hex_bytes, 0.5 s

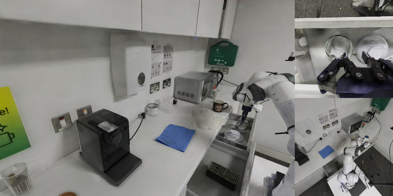R 869 666 1129, 0 100 1, -64 0 -77, 46. Camera 590, 0 36 93, 100 0 0

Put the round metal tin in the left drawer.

7F77ECAA78008008007A4
